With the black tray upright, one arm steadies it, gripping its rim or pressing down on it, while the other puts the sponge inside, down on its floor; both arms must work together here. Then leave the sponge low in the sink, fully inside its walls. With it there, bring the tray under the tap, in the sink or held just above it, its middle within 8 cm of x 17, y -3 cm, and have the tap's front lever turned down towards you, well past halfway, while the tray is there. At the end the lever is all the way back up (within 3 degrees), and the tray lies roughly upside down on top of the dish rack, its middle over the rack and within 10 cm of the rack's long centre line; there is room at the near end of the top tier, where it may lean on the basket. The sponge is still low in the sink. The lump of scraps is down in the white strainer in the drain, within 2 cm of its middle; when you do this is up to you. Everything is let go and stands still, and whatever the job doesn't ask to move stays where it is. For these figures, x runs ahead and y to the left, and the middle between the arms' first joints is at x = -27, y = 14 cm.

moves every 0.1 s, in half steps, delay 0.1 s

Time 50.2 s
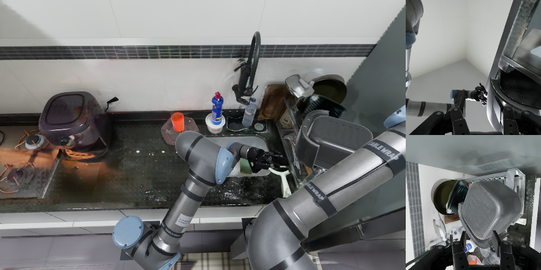C556 R649629339498578562503562422047 L596708357559444441575510565050

hold
hold
hold
hold
hold
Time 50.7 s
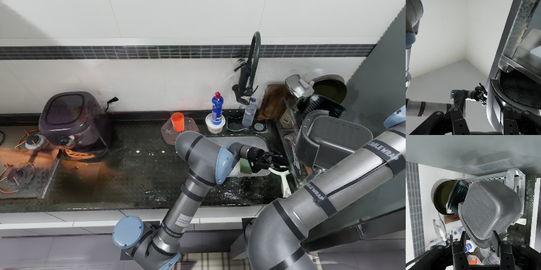C556 R649629339498578562503562422047 L596708357559444441575510566050

hold
hold
hold
hold
hold
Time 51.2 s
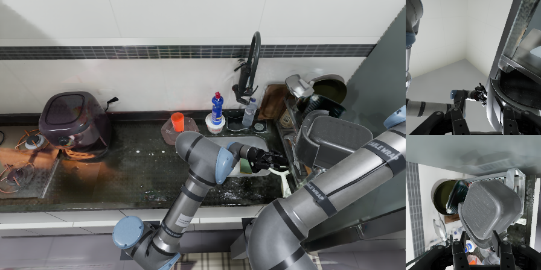C556 R649629339498578562503562422047 L596708357559444441575510566050

done
